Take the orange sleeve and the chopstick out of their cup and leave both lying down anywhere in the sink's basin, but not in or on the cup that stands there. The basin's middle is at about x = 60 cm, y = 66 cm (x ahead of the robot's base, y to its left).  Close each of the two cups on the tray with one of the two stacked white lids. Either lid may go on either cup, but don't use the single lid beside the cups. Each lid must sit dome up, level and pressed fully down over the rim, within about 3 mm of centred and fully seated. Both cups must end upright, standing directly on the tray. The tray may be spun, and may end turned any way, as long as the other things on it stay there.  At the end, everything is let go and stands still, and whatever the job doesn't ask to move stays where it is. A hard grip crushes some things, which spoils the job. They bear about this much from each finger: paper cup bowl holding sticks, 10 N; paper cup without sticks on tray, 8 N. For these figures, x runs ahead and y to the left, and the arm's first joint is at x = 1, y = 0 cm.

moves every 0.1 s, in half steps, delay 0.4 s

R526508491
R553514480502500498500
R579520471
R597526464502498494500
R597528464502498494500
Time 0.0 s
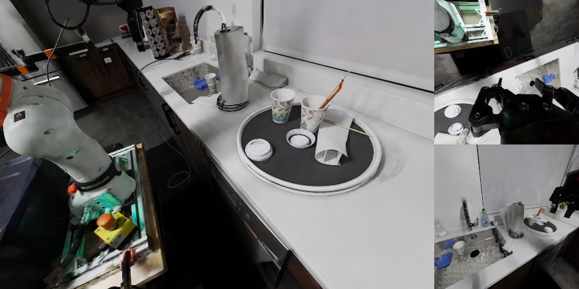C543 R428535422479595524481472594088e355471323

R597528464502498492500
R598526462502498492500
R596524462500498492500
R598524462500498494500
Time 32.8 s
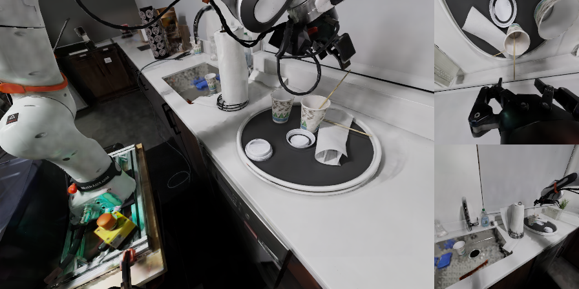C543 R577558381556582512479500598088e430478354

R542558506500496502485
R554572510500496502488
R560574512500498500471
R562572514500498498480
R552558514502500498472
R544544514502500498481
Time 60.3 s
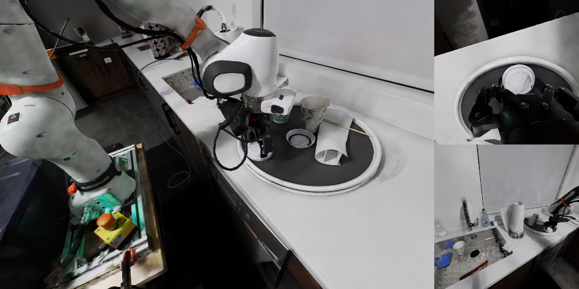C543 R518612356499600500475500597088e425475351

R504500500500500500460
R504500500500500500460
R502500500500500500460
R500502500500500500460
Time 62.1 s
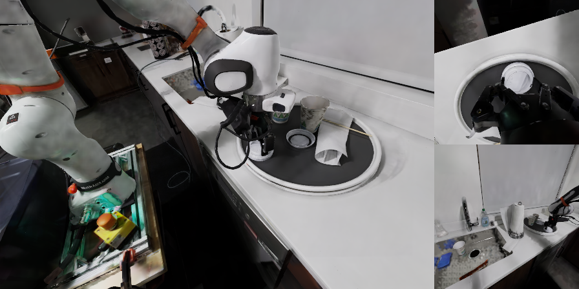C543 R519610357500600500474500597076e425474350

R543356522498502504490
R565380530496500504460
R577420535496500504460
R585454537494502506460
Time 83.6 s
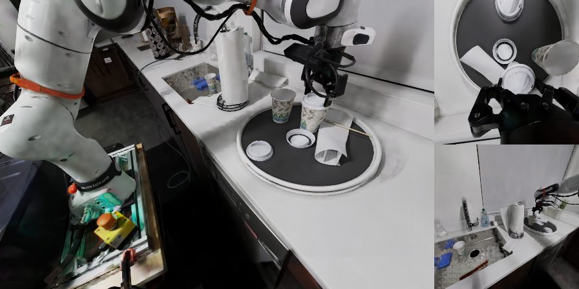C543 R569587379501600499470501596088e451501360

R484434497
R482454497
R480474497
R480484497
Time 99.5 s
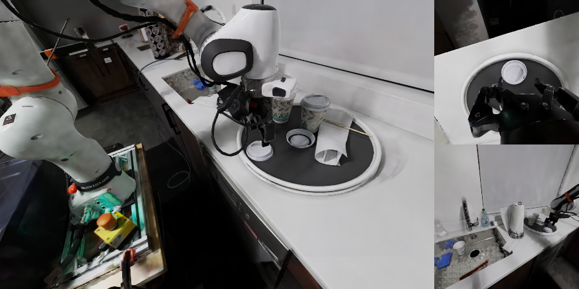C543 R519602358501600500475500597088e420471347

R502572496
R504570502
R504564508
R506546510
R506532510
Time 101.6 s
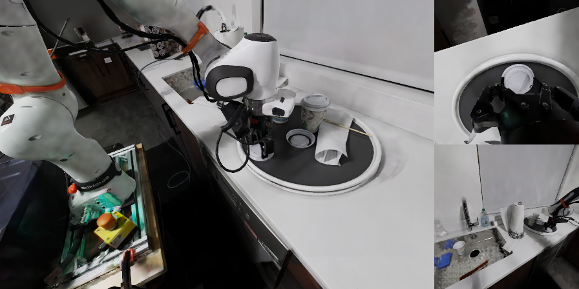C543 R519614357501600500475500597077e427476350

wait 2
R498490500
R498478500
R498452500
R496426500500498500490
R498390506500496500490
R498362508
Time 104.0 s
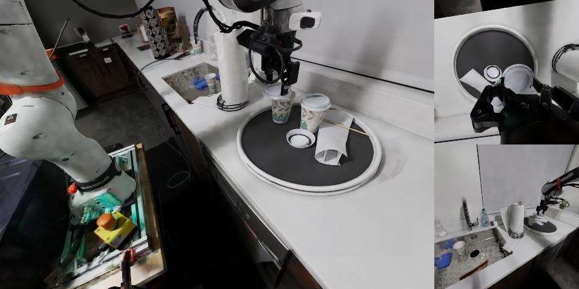C543 R538574384500600503463498593077e425475353

R529500535496506500490
R525500535496506502490
R521502531496506502490
R515502523496508500490
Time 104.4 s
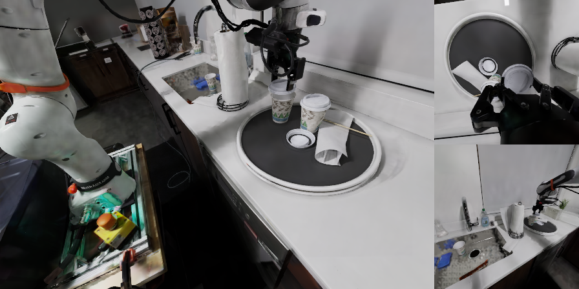C543 R543576391500600502461498592077e431480357

R513502519496508500490
R511500518496508500490
R511500520496506500490
R511500522496506500490
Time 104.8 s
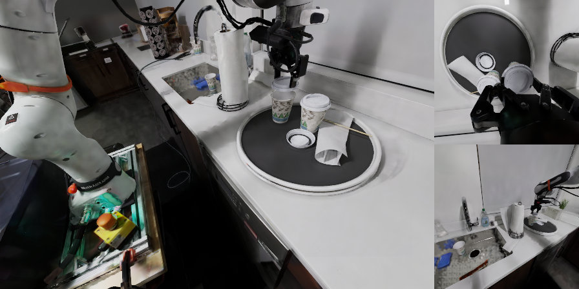C543 R547576396500600502460498592077e435483359

R509500520496508500490
R505500514496508502490
R502500510496508502490
R500500506496508500490
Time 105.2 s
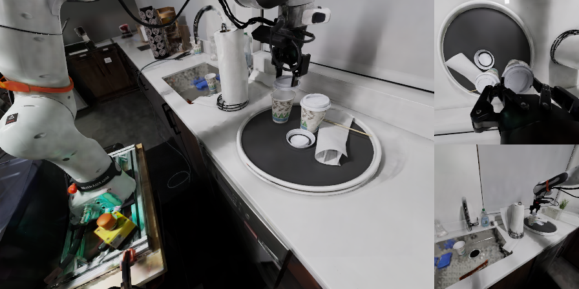C543 R549576398500600502460498592077e437485360

R500498504496508500490
R498498504496508500490
R500498504496506500490
hold
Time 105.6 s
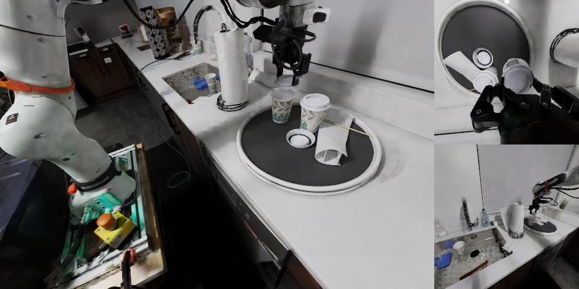C543 R550576400500600502460498591077e438486361

R502500496
R502502492
R502500492
R500500494
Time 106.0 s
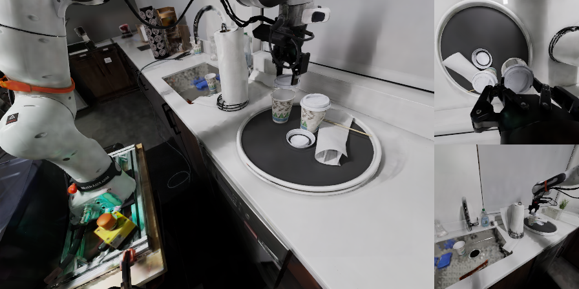C543 R550576401500600502462498593077e438487362

hold
hold
hold
hold
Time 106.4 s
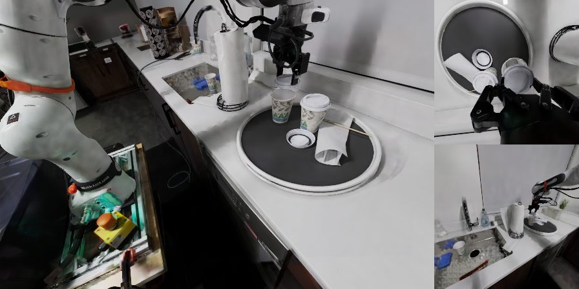C543 R550576401500600501463499593077e438487362

hold
hold
hold
R494512498
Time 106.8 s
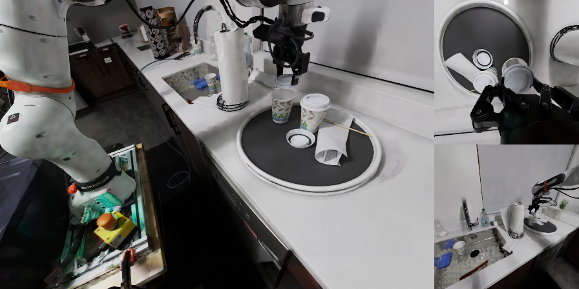C543 R550576401500600500463500593077e438487362

R490522496
R488526494
R486532493
R488530496
R492528496
R494526498
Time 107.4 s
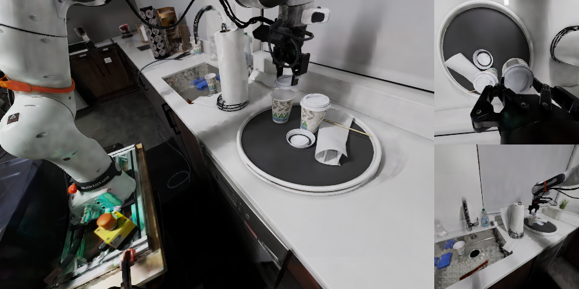C543 R550577400499600500463500593077e438487362

R496524498
R498524500
R500520502
R500518502
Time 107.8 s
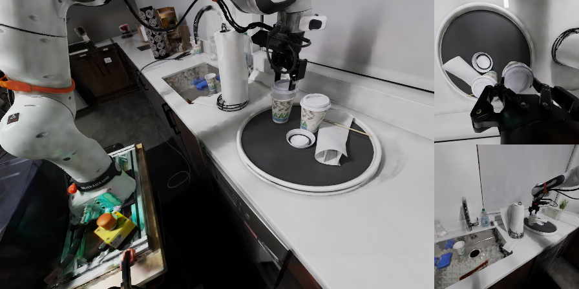C543 R548581399498600499463500593077e438487362

R502514502
R502512502
R502510502
R502510502
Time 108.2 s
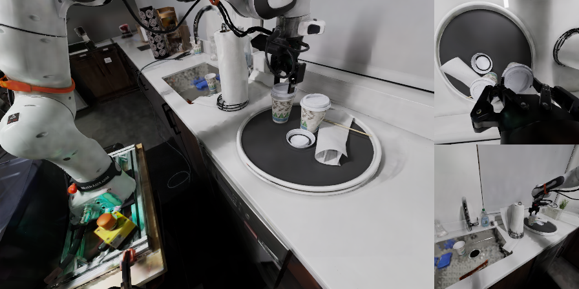C543 R547583399498600499463500593077e438487362

R502508502
R502508502
R500506502
hold
R496498502
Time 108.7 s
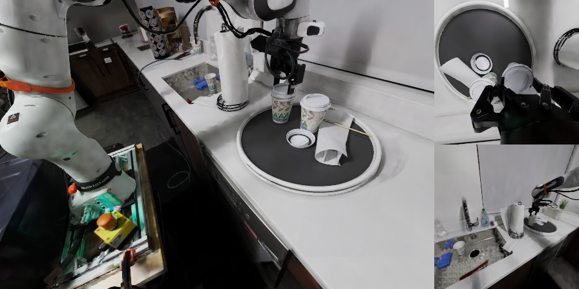C543 R547584399498600499463500593077e438487362

R496494500
R496494500
R496494500
R496494500
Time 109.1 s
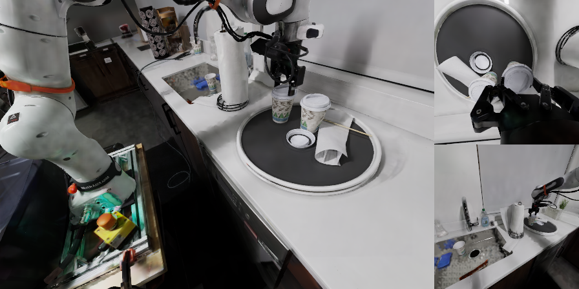C543 R548585399500600499463501593077e438487362

R496498500
hold
hold
hold
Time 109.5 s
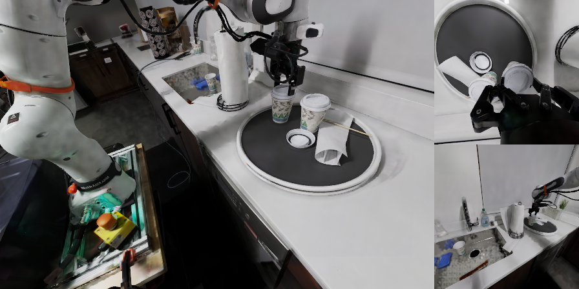C543 R548585399500600500463500593077e438486362

hold
hold
hold
R506502500
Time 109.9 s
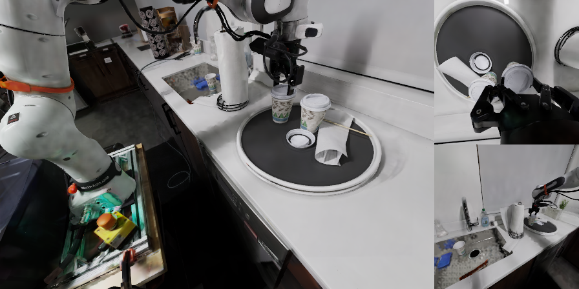C543 R547584399500600500463500593077e437486362

R508504502
R508508502
R508510502
R508514502
R508516502
R508518500
R508520500
R510520502
R510522502
R510520502
R510520502
R510520502
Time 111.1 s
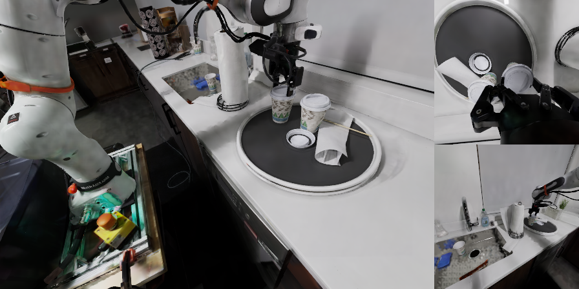C543 R547586399500600500463500593077e437486362

R510520502
R510520502
R510520502
R508516502
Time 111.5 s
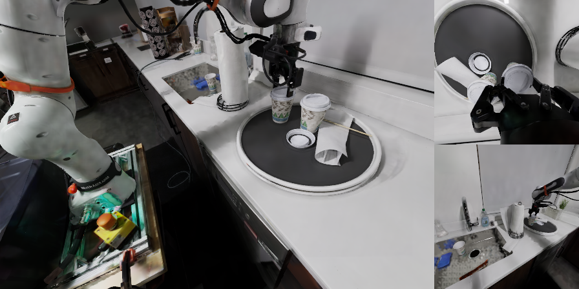C543 R547586399500600500463500593077e437486362

R508512502
R508506502500500500514
R508504504500500500511
R508504502500500500511
R508504502500500500507
R508500502
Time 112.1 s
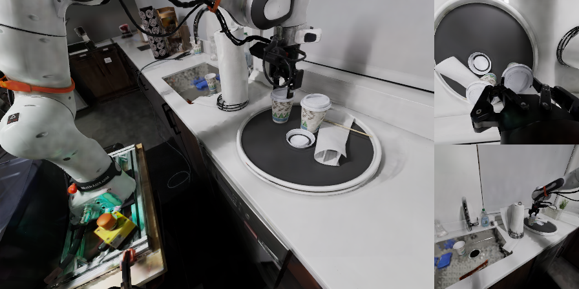C543 R547588399500600500463500593077e438487362

R508496502
R508494502
R508496502
R506498502
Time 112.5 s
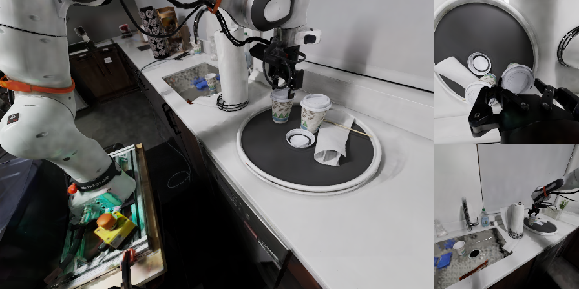C543 R547589399500600500463500593088e438487362

hold
hold
R498490500
R496480500
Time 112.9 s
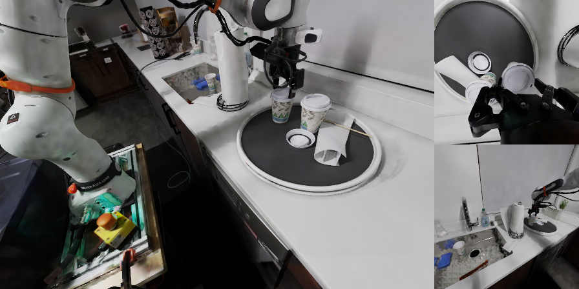C543 R548588399501600500463500593088e438487362

R494448500
R492420498
R488392496
R484374493
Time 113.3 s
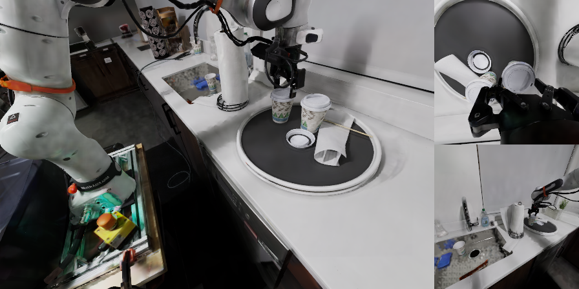C543 R549588400501600500463500593088e439488362

R482402491
R480438491
R480474489
R482494489
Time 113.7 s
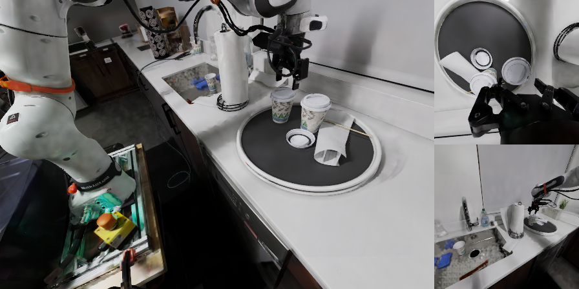C543 R550579401502600501463500593088e438487362

R482498489
R482498489
R486496491
R488496492
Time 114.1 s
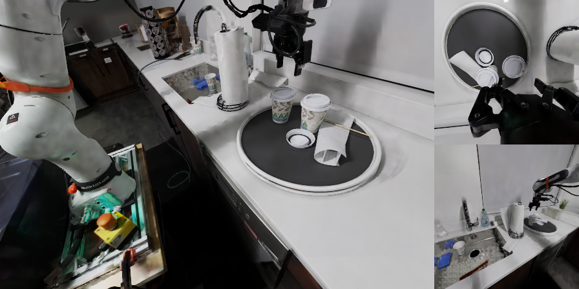C543 R550569401502600502463499593088e436485361

R490494494
R492494496
R492496498
R494498498
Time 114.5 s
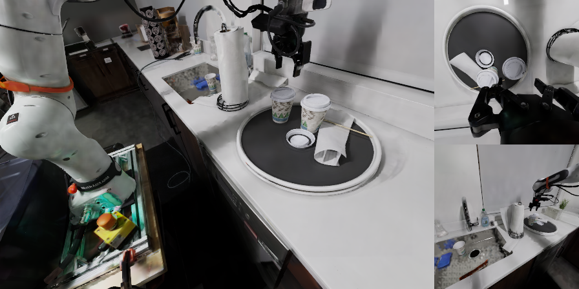C543 R549570400500600500462500593088e436485361

R494500500
hold
hold
hold
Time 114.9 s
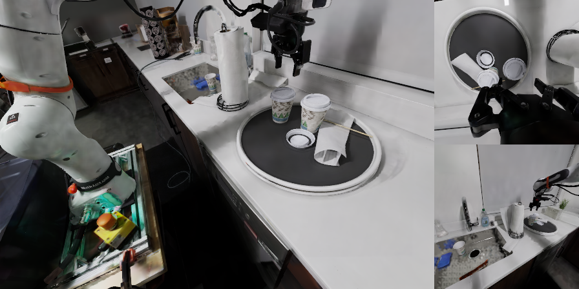C543 R548569400500600500462500593088e436484361

R504502502
R504500502
R504500502
R504500502
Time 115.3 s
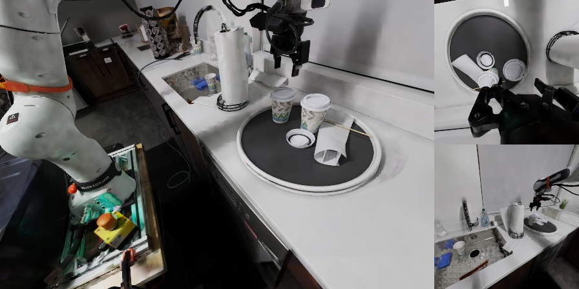C543 R548569399500600500463500593088e435484360

R504500502
R504500500
R504500500
R504500500
R504500500
R504500502
R504500502
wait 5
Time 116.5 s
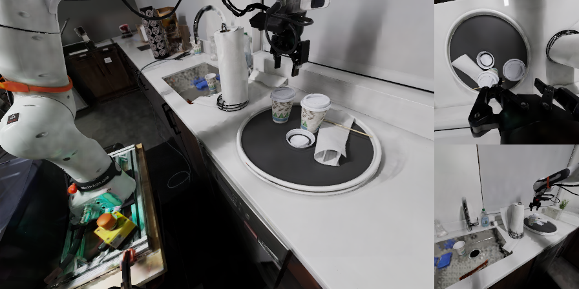C543 R548569399500600500463500593088e435484360

hold
hold
hold
hold
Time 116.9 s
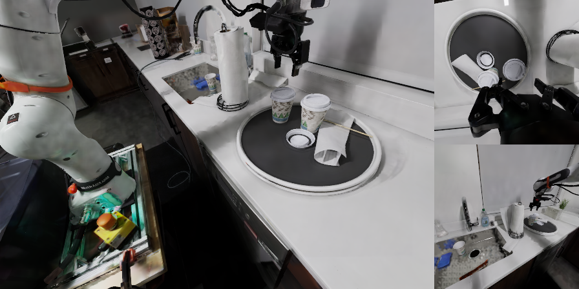C543 R548569399500600500463500593088e435484360

hold
hold
hold
hold
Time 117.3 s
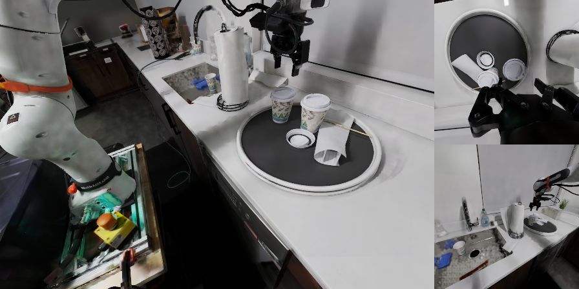C543 R548569399500600500463500593088e435484360

done
